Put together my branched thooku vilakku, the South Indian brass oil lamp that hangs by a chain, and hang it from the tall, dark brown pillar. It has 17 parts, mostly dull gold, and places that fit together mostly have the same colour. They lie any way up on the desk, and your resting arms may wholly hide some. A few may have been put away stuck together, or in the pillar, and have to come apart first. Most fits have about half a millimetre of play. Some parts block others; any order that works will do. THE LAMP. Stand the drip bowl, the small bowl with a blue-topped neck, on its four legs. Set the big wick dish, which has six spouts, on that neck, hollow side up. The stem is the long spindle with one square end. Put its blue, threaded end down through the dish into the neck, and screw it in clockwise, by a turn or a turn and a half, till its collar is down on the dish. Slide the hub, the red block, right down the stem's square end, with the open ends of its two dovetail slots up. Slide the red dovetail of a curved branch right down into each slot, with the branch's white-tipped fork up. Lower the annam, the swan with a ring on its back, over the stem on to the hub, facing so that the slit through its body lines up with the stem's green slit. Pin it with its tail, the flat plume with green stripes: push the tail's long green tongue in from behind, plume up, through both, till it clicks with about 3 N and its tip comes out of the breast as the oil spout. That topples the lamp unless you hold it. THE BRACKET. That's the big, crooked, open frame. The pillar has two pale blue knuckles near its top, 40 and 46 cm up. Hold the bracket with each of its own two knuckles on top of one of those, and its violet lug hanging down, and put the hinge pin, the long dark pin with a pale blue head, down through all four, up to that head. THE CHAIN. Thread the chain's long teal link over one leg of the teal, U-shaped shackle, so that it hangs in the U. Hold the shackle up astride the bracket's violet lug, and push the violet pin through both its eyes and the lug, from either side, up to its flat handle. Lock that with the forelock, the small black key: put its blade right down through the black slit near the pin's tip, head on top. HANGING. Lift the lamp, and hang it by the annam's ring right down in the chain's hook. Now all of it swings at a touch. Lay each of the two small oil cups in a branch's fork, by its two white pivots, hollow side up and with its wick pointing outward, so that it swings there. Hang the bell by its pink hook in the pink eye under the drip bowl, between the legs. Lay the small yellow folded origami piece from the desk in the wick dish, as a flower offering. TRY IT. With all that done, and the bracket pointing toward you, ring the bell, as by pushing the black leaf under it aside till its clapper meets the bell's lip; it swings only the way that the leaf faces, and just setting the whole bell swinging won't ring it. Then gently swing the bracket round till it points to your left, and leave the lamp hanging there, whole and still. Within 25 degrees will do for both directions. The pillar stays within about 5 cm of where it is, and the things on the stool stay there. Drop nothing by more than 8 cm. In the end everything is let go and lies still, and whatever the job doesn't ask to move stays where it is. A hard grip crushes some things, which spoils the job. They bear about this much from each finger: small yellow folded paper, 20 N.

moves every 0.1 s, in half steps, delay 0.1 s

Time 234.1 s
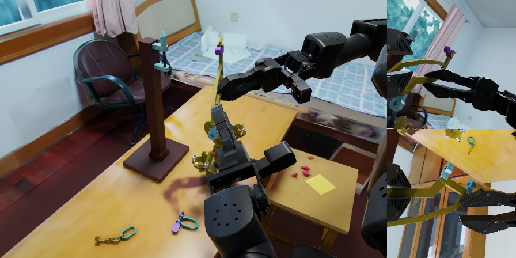C537 R514599424407522470486405473015e654585480 L515594395481488597549585520035e533585248

R493476504532484513490 L498458478485504472513
R494472501530484515490 L496456479484502470508
R493470500531482516490 L492456486484504470500
R492468502533482515490 L488456491485506472500
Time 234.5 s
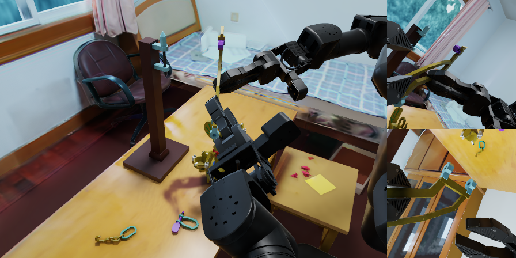C537 R513595424409520464499412453015e653583480 L514588392483504599567574509044e537578245

R492470502530484515490 L473458502488506470500
R491468501531484516490 L466458514490506469500
R493472500530484515490 L459462532494508471500
R494470501527484514490 L453462545498510473500
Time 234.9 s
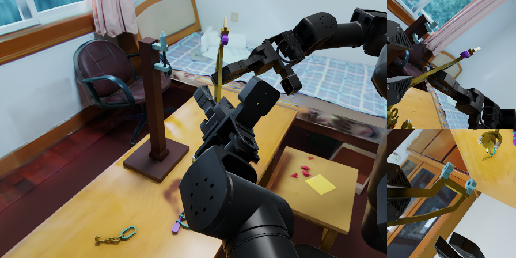C537 R512589424412520456517427433015e650581481 L507582396493516598584553497045e532583250

R495478503518490510490 L464472534500508481500
R494480501517492508490 L463474535502506485500
R496484498519490507490 L458478547502508480500
R495478499520490509490 L453476554502510476500
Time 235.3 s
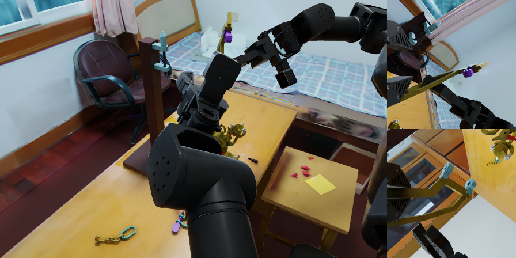C537 R511586424414521453525437427015e647579481 L501579404500517599590543493045e522592260

R496484500513494506490 L469482533502506485500e467536558
R497486499511492507490 L469484533503506486500e472532557
R497484499517490508490 L462482545503508482500
R496482500520490509490 L451480554501508478500
